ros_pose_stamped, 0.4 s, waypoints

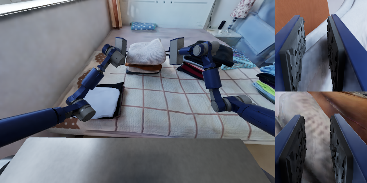R 797 -228 204, 86 20 -48, -46 -13 -88, 16. L 793 81 200, 85 -19 -48, 46 -13 88, 15. Base. Camera 116 0 539, 65 -1 -76, 0 -100 2
right_pose: {position: {x: 0.7974, y: -0.2282, z: 0.2042}, orientation: {x: -0.679, y: 0.527, z: -0.323, w: 0.397}}
right_gripper: {position: 0.0157}
left_pose: {position: {x: 0.7933, y: 0.0806, z: 0.1999}, orientation: {x: 0.679, y: 0.528, z: 0.323, w: 0.394}}
left_gripper: {position: 0.0147}
base: {forward: 0.0000, left: 0.0000, turn_left: 0.000}

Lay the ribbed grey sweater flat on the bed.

right_pose: {position: {x: 0.7780, y: -0.2340, z: 0.2014}, orientation: {x: -0.678, y: 0.528, z: -0.323, w: 0.397}}
right_gripper: {position: 0.0153}
left_pose: {position: {x: 0.7747, y: 0.0738, z: 0.1978}, orientation: {x: 0.681, y: 0.525, z: 0.324, w: 0.396}}
left_gripper: {position: 0.0137}
base: {forward: -0.0001, left: 0.0000, turn_left: 0.000}
